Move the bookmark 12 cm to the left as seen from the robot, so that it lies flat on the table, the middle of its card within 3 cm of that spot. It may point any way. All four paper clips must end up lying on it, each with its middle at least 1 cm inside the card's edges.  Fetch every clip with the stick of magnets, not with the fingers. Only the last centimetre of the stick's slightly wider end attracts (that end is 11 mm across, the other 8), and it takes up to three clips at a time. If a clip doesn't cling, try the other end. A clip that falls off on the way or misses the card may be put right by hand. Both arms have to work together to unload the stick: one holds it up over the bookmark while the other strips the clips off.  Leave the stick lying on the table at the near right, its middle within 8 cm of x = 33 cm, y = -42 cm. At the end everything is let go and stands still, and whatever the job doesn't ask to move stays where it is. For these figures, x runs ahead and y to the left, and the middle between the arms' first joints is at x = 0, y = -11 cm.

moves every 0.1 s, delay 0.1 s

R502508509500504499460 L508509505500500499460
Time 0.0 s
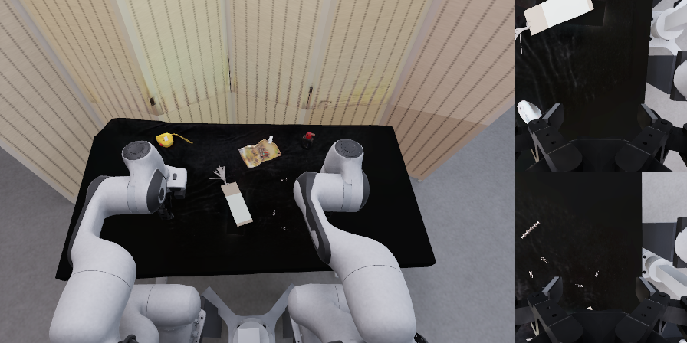C561 R554743355499600498493498400085e550655238 L426742354502600498503498400085e425656238

R504517518500507499460 L516518511500501497460
R508533534499514498460 L530535519500501494460
R512549546498519497473 L542551525499502492460
R516562557496523496488 L550564530497502491466
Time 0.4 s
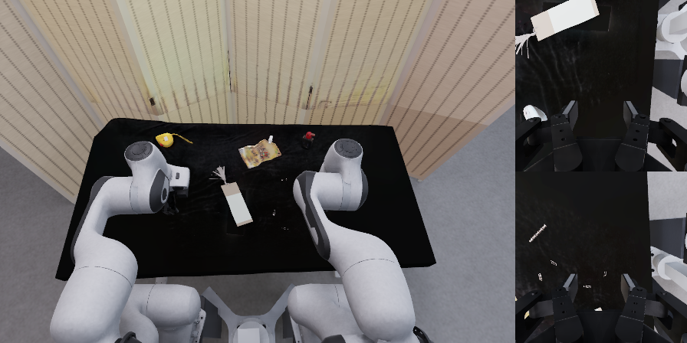C561 R554745361499600502485502401047e550654243 L430745358505600502502502400047e425655241

R517568563494525496500 L553570532496502491479
R518568567493525496500 L554571534496502491493
R519567569494525496500 L553571535496502490500
R519566571494525496500 L553569536496503490500
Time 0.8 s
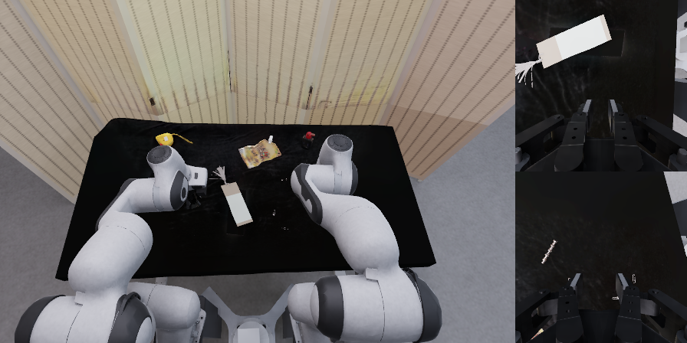C561 R558765379503600500458501409040e550649272 L447765368516599502500502400020e425649263

R519566570495525496500 L552567539496503490500
R518566570495525496500 L552566541497503491500
R517566570495526496500 L552567542497503491500
R517565568495525497500 L549568539497502492500
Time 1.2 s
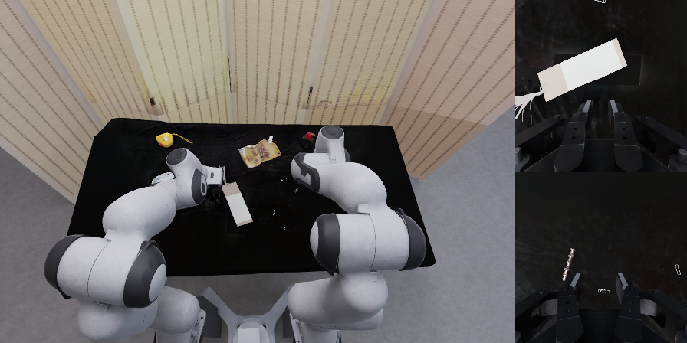C561 R562780395505600496438500422040e553652298 L460780377525597501497502400020e429649285

R517565566496523497500 L546568537497502493500
R516563554496518497500 L537564531498502494500
R514561543497514497500 L530561526498501495500
R509554528498508497500 L519552518499501497500
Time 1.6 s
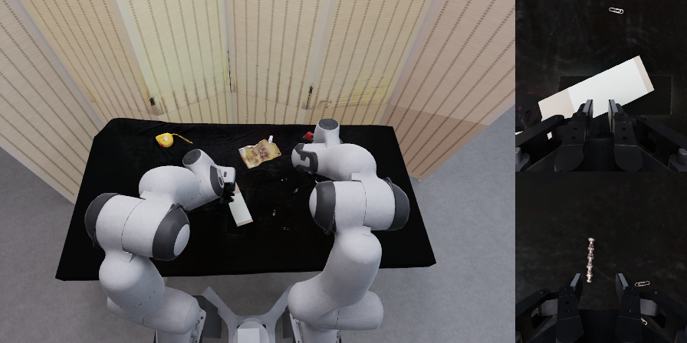C561 R565797411505599491422498438040e556664321 L472797386532595499495500400020e436656307

R505546517499504497500 L510544511
R503529507499502497500 L504528505
R502514500 L500514501
R502504500 L500506501
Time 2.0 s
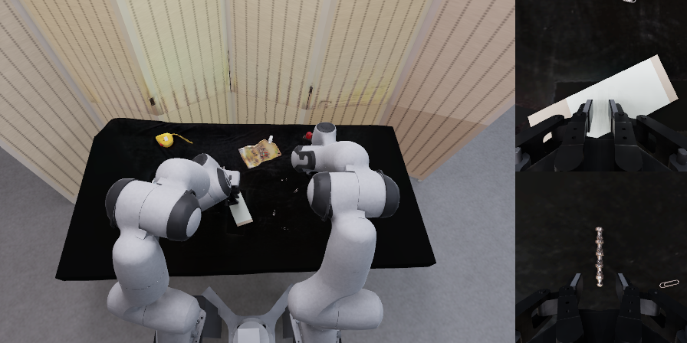C561 R566810416505599489418498442040e557672331 L475810388533594497494499400020e439662318

R502501500 L501502502
R503501500 L501502502
R503501500 L502502501
R503501500 L502502501
R503501500 L501502501
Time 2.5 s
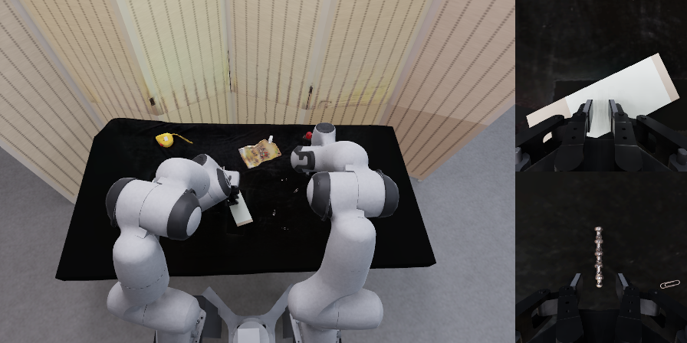C561 R566810416505599489418498443040e557672331 L475810388533594498494500400020e439662319

R502501500 L501502501
L500502501
L500503501
L500503500
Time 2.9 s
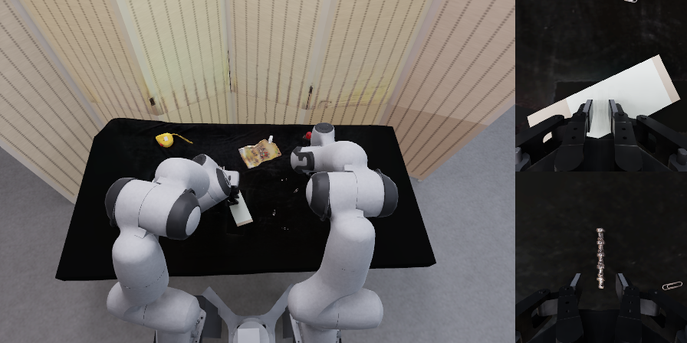C561 R566810416507599489418500443040e556672331 L475809389534594498494500400020e439662319

L500503500
L500503500
L500502501
hold
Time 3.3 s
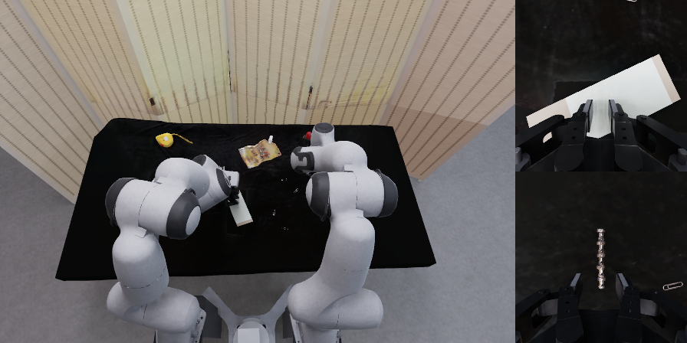C561 R567810416507599489418500443040e556672331 L475810389534594498494500400020e439663319

hold
hold
hold
hold
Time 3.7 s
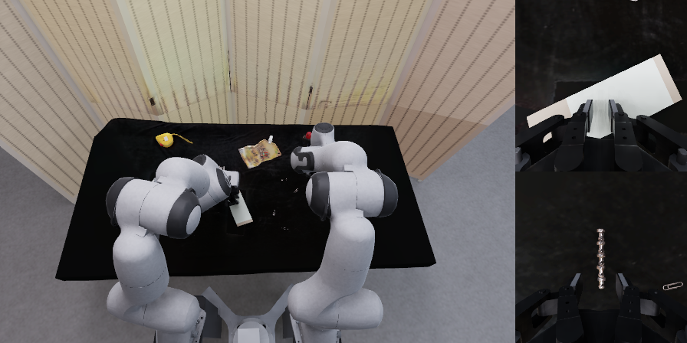C561 R567810416507599489418500443040e556672331 L475810389534594498494500400020e439663320

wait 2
R500505500500500500495 L500503499
R500508500500500500495 L500505499
R501508500 L500506499
R501509499 L500507500
R501509499 L501508500
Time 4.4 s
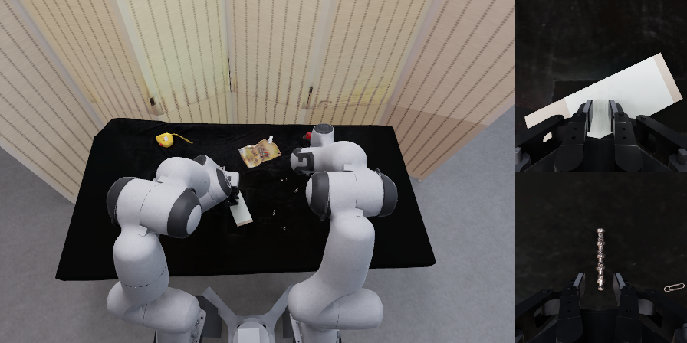C561 R566812415507599489418500443035e556673332 L475811389534594498494500400020e439664321

R501508498 L501507501
R501507497 L501506501
R501505497 L501504501
R501503497 L501502501
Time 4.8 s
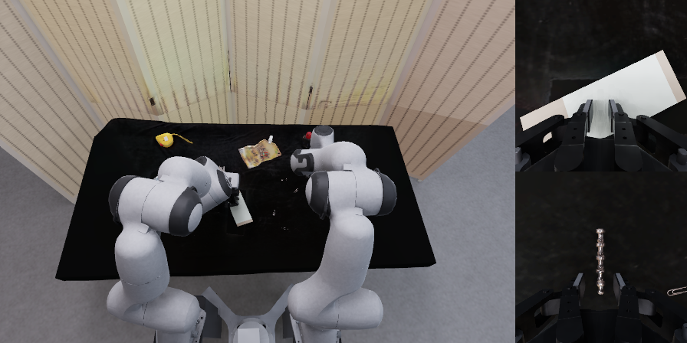C561 R567814415507599489418500442035e556674333 L475813389534594498494500400020e439664322

R500502497
R500501497
R500501497
R500501497
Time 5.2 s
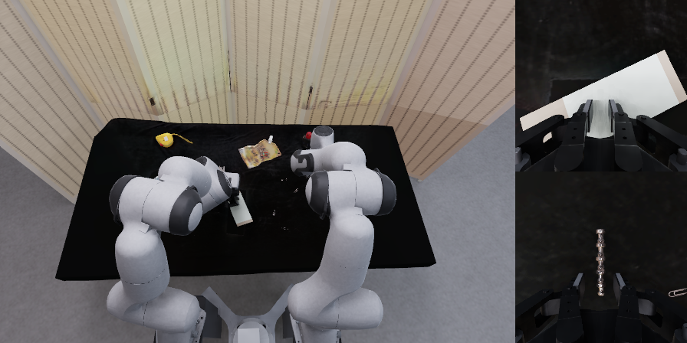C561 R567814415507599489418500443035e556674333 L475814389534594498494500400020e439665322

R500500497
R500500498
hold
hold
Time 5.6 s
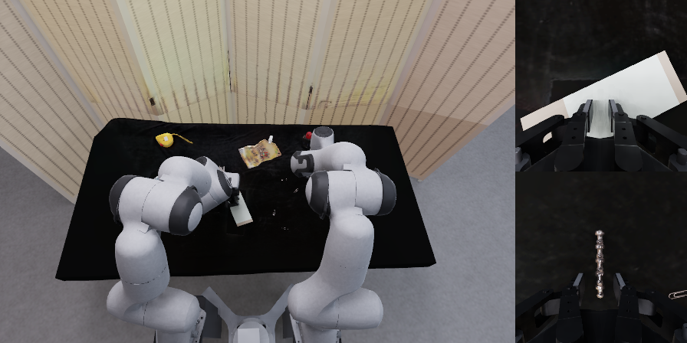C561 R567815415507599489418500443035e556674333 L475814389534594498494500400020e439665322

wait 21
L500502500
L500506500
L500508500
L500510500
L489510500
L478510500
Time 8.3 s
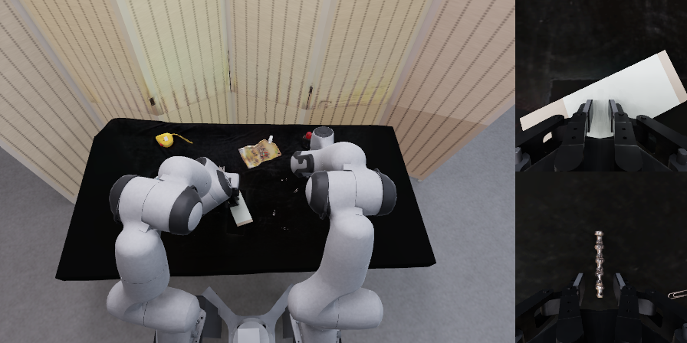C561 R567815414507599489418500443035e556674333 L475814389535594498494500400020e439665323

L465510499
L454510498
L447510495
L443510492e482499502
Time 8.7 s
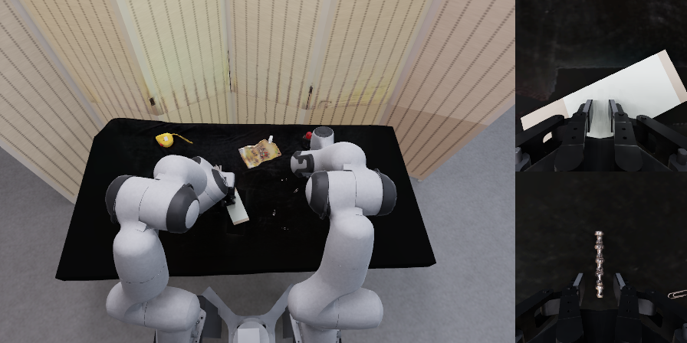C561 R567814414507599489418500443035e556674333 L470814391536593500495502400020e437665323

L437510489
L432511486497500502500e480497500
L435510485497500502500
L440508483497500502500
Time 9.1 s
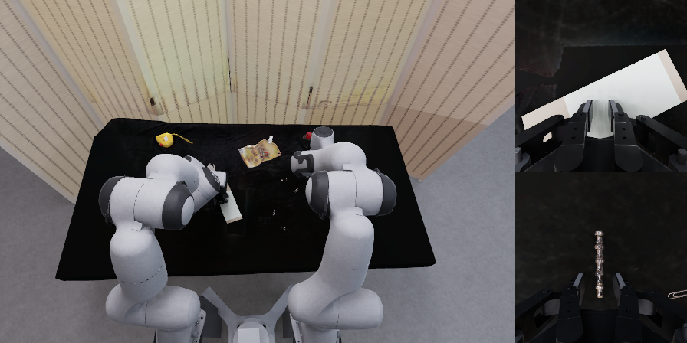C561 R567814414507599489418500443035e556674333 L461814392536593501495503400020e433665323

L452506481497501503500
L460503480497502503500
L466502480497502503500
L469501480497502503500
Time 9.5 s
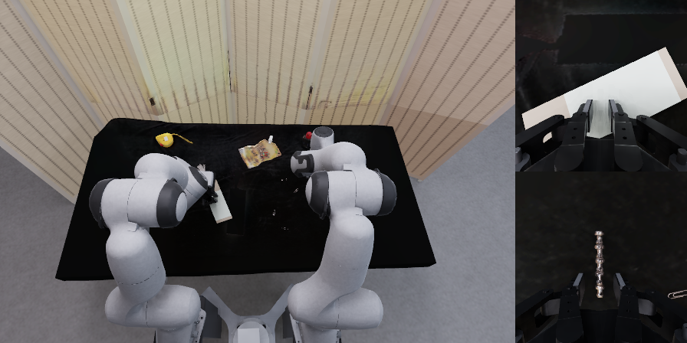C561 R567814414507599489418500443035e556674333 L450814392537593502497503400020e429664323

L472501480496502503500
L474501481496503503500
L475501481497503503500
L475501481497503503500
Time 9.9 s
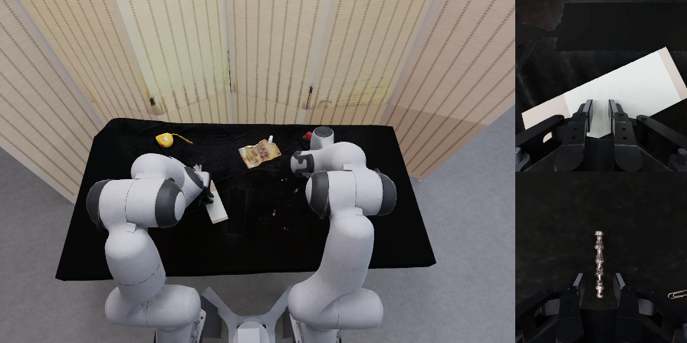C561 R567814414507599489418500443035e556674333 L446814392536593502497503400020e428664323

L475501481497503502500
L477502482497503502500
L480502482497503502500
L483502482497503503500
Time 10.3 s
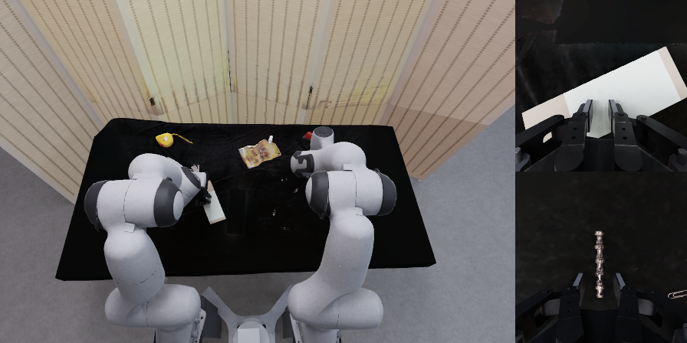C561 R567814414507599489418500443035e556674333 L443814392536593502497503400020e427664323

L484501482496502503500
L485501482496502503500
L500500500500500500500
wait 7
R500499500500499500465 L500496500
R500499500500499500465 L500491500
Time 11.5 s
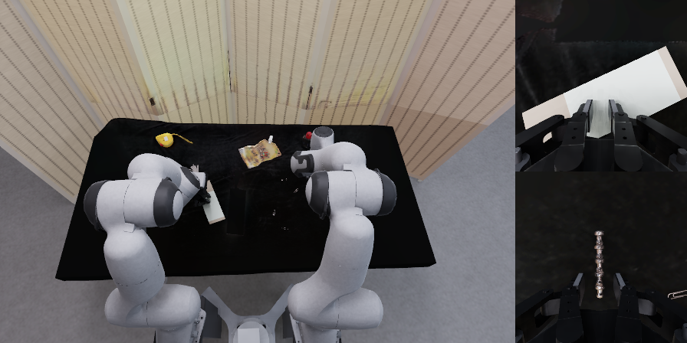C561 R567815414507599489418500443033e556674333 L443814392536593502497503400020e427663322

R500499500500499500467 L500481500
R500499500500500501483 L500470500
R500500500500500501490 L495465503499500492540
R500500500500500501490 L489462504497501484540
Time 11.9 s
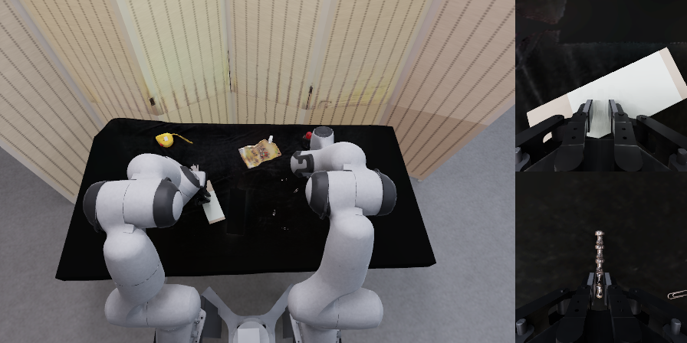C561 R567814414508599489418500442010e556674333 L443812393537593503497504400021e426663322

R500488500500500501490 L478459508494502471540
R500476500 L469457514494502462540
R483466498502494502490 L469462516495502464530
R466461496504488503490 L474472517496501470518
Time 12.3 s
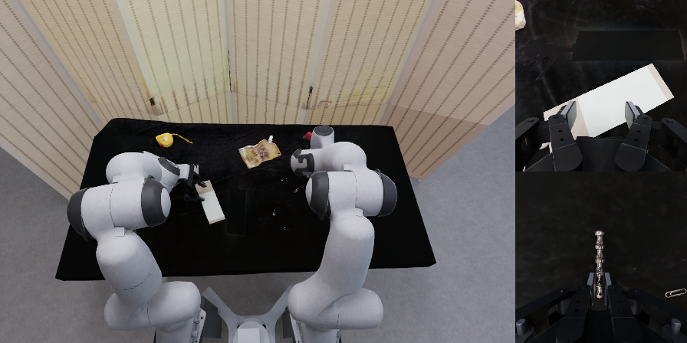C561 R567812415508599489418500442010e556672331 L438800395561579499496501400063e419662320

R445471491506481506490 L488488512496501481507
R431483486507477507490 L501498507497502490500
R431494486507477508490 L508501503497502495500
R436500487506479508490 L509499500498502497500
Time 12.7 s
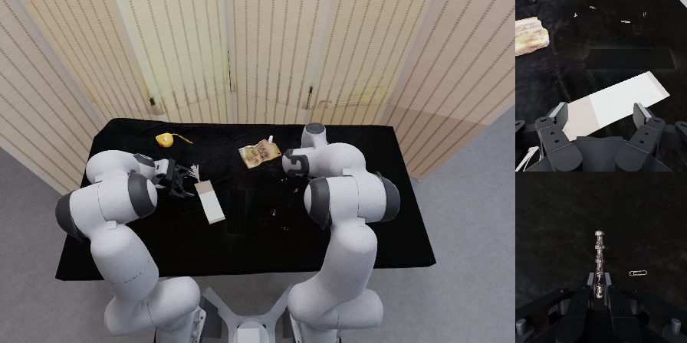C561 R552803413505600495430500428010e553666325 L431796398575566498496502400075e411666323

R448503490505482508490 L507496499498502498500
R457503494505485507490 L504494498498502498500
R468505498505489506490 L502495498
R474507499504491506490 L500497498
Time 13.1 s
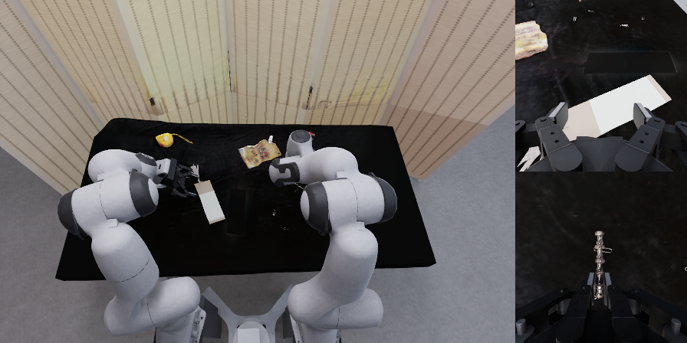C561 R535804408500600499447500415010e551664322 L434795399577564497495501400075e411667324

R483511506503495505490 L498499498
R489515514502498504490 L498500498
R492517516502499503490 L498501498
R493521516502500503490
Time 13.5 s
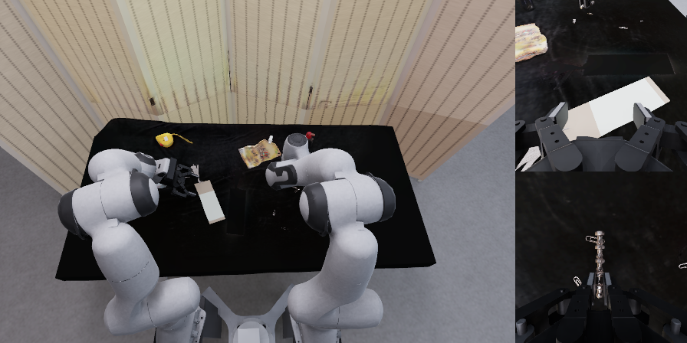C561 R532805408499600501450500413010e550664323 L433795398577564496495501400075e411667325

R494522515501500503490
R495521513501500503490
R496518514
R497514514502500502490
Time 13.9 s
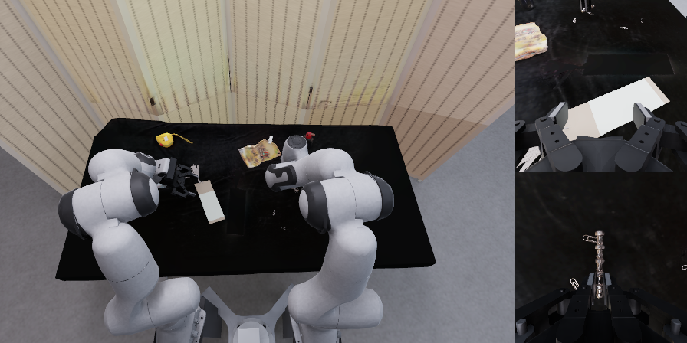C561 R532808407498600500450499413010e550666324 L433795398577564496495500400075e411667325

R497511515
R497510515
R496509515
R496509514
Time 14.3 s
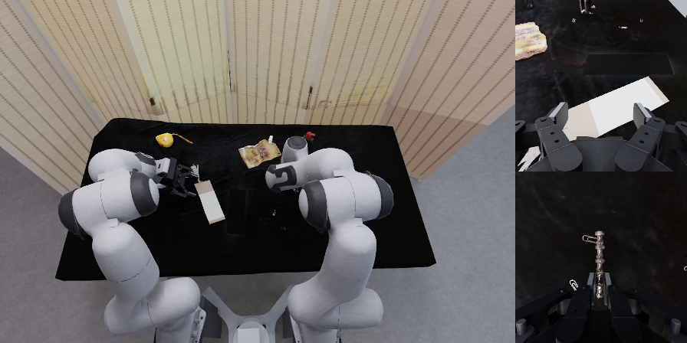C561 R532809408498600501450500413010e550666325 L433795398577564496495500400075e411667325

R497509512
R497508509
R498505505
R499502502
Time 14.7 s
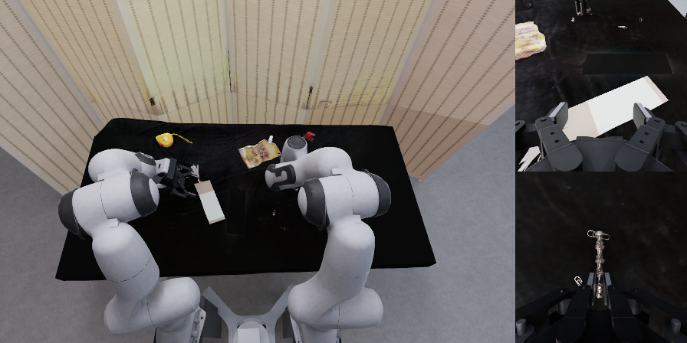C561 R531811411497600502451500413010e550668327 L433795398577564495494500400075e411667325

R499499500
R500497499
R500498498
R500498498
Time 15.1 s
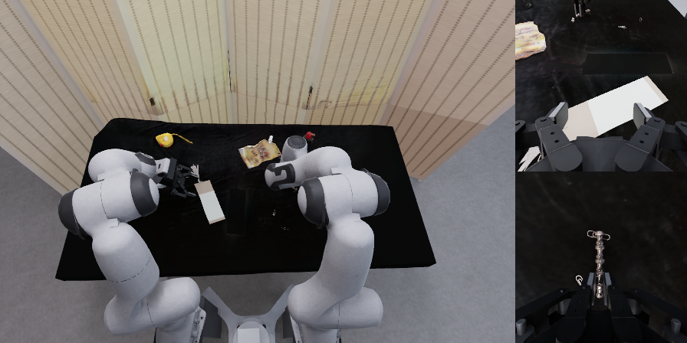C561 R531812411496600502450500413010e550669328 L433795398577564495494500400075e411667325

R500498498
R500498498
R500498498
R501498498
R501498498
R501498498
R501498498
R501498498
R501498498
R501498498
R501498498
R500485497500499500490
R500472496500498500490
R497470475499482500490
R495472453498467500490
R492482433497455501490
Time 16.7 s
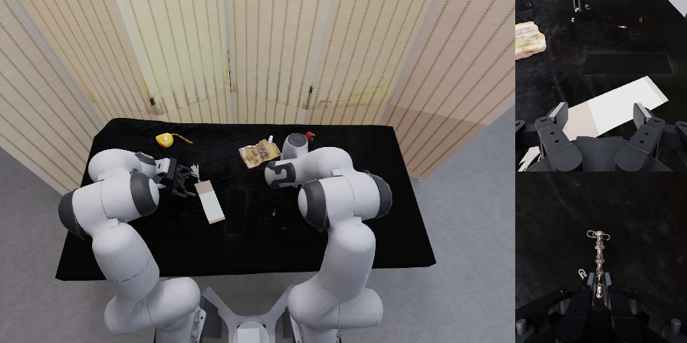C561 R530806410496600503459501409010e550666324 L433795398577564495494500400075e411667325

R493490422496450500490
R495494418496448500490
R495496420497447499490
R494495423498447499490
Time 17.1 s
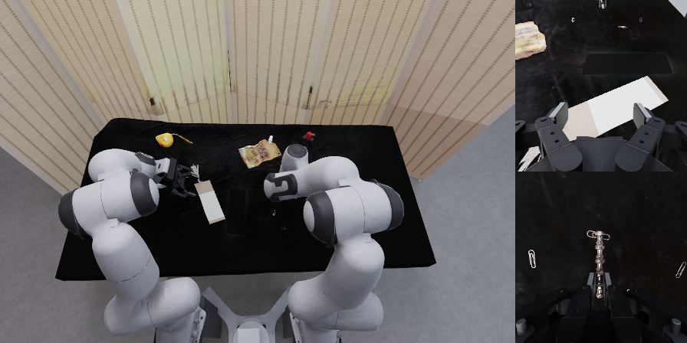C561 R528804390495600496510497401010e551658313 L433795398577564495494500400075e411667325

R494495426500447499490
R494494429500448499490
R496493431501448498490
R498493437501452497490
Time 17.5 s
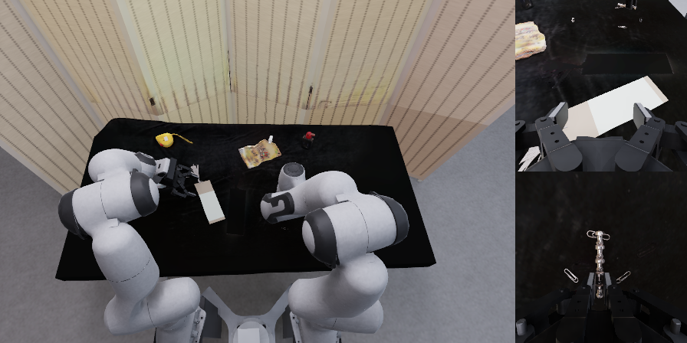C561 R525804365498600491567495426010e547653300 L433795398577564495494500400075e411667325

R499493443502456497490
R499494453502463497490
R498495461502468497490
R498498472502475498490
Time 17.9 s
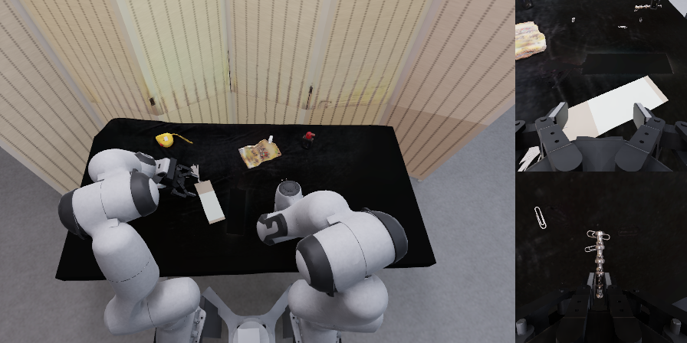C561 R525804350502600491590494456010e543650290 L433795398577564495494500400075e411667325

R497502479502481498490
R496507494502488499490
R494511506502493499490
R494513511501496499490
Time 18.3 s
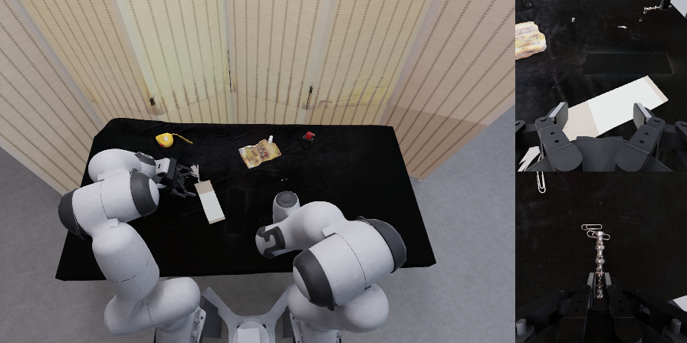C561 R525805343506600493596492474010e542649286 L433795398577564496494500400075e411667325

R493517510
R492518506
R491518504498500503490
R491514505498500503490
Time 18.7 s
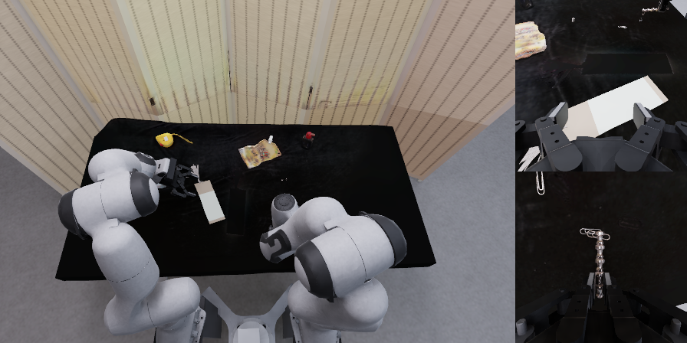C561 R526807344508600495597491476010e543650289 L433795398577564495494500400075e411667325

R491510507
R492508508
R492506509
R493506509
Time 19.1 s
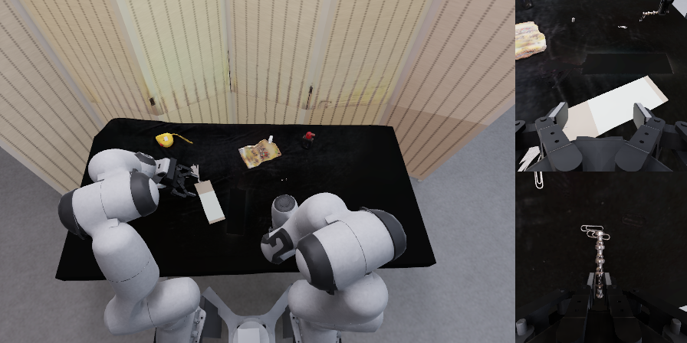C561 R525809343507600494597492476010e544650293 L433795398577564495494500400075e411667325

R493506508
R493506506
R494506503
R496504501
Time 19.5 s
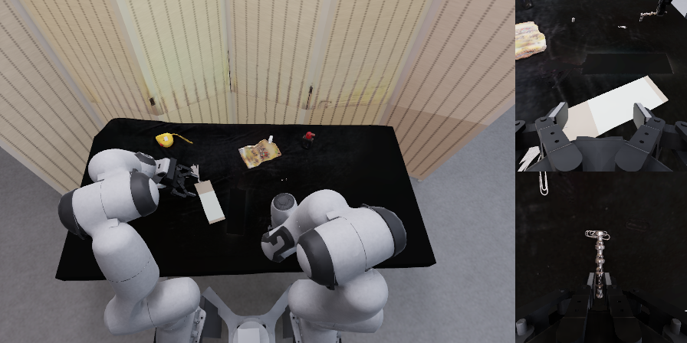C561 R524810345506600494597492476010e545651295 L433795398577564495494500400075e411667325

R498502500
hold
R500498499
R500498498
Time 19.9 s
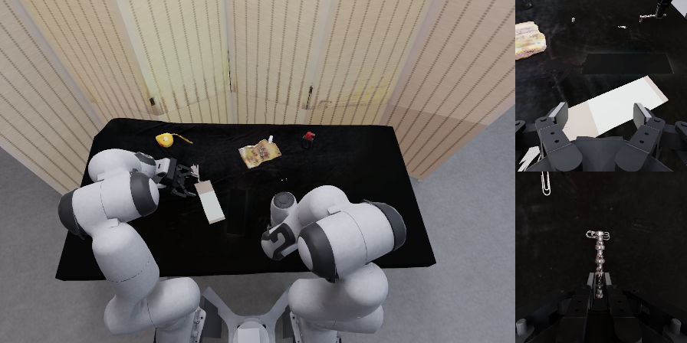C561 R523811346505600493597493475010e545651297 L433795398577564495494500400075e411667325

R500498498
R500485498
R500472498
R488463513502486499490
R477457529505473498490
R461464544506460498490
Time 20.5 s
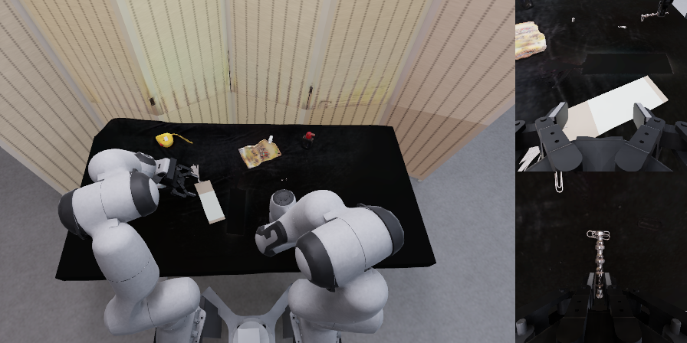C561 R520807347504600492598495481010e543651293 L433795398577564495494500400075e411667325

R448475550505453500490
R442486553503448501490
R438496554500447502490
R436504554498446503490
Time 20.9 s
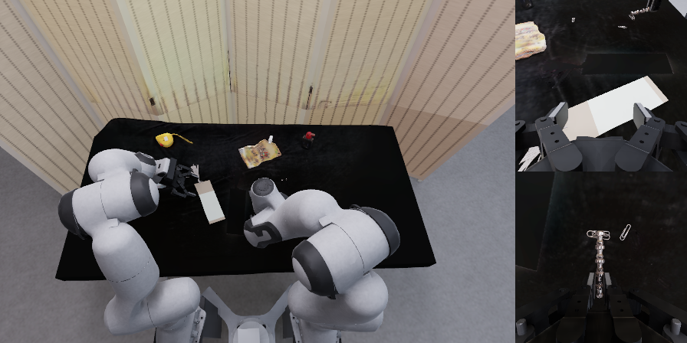C561 R503797364506600505593493535010e542652295 L433795398577564495494500400075e411667325

R434508556497446504490
R433509557496446504490
R434508558496446503490
R434508557496446503490
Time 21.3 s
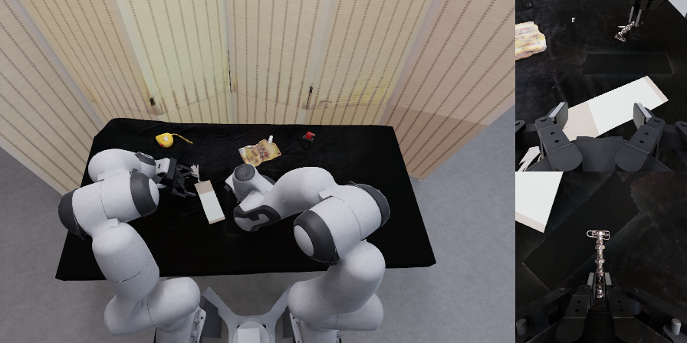C561 R484798379499600506561496579010e543659313 L433795398577564495494500400075e411667325

R433507556496447503490
R439513547497456502490 L509507500
R444518538497464501490 L518514499
R456524523497477500490 L529525498
